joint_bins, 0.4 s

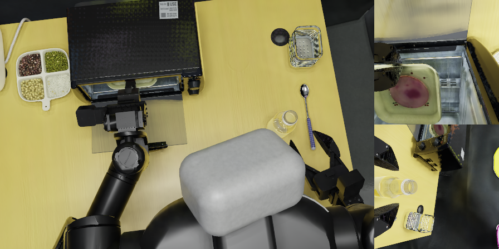R joints 80 -29 -9 -139 -16 -12 -3, 215 -242 212, 88 23 -42, 26 -97 0, 59. L joints 6 21 -26 -113 101 -31 60, 436 188 81, 57 0 -82, 82 -2 57, 3. Camera 82 71 1339, 18 -2 -98, -12 -99 0

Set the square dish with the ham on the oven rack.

128 128 128 128 128 128 128 165 125 131 123 132 133 124 124 0
